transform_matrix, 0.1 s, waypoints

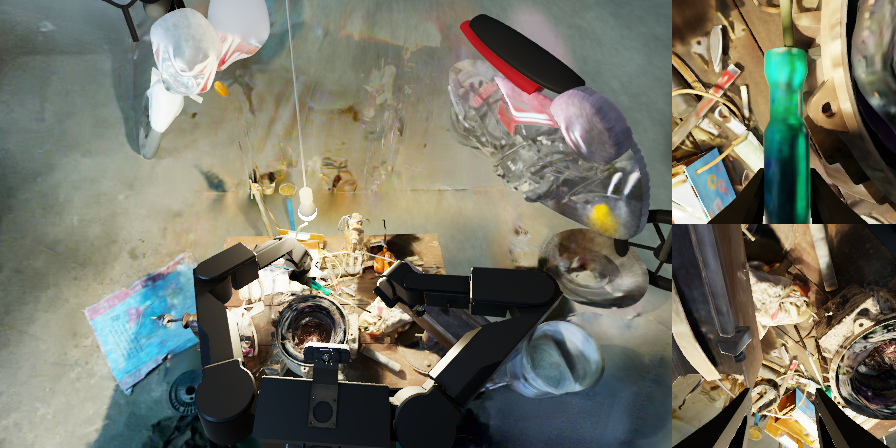R 342 -167 376, 8 -4 -100, -70 71 -8, 39. L 465 94 167, -12 -27 -96, -91 41 0, 26. Camera -107 -27 1446, 54 3 -84, 7 -100 1
right matrix: -0.708 -0.703 0.076 0.342 -0.706 0.707 -0.035 -0.167 -0.029 -0.079 -0.996 0.376; gripper: 0.039
left matrix: -0.394 -0.912 -0.116 0.465 -0.872 0.411 -0.266 0.094 0.290 -0.003 -0.957 0.167; gripper: 0.026

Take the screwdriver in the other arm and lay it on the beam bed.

right matrix: -0.709 -0.701 0.076 0.333 -0.705 0.707 -0.063 -0.157 -0.009 -0.098 -0.995 0.368; gripper: 0.040
left matrix: -0.473 -0.876 -0.099 0.458 -0.825 0.479 -0.300 0.061 0.311 -0.060 -0.949 0.214; gripper: 0.000
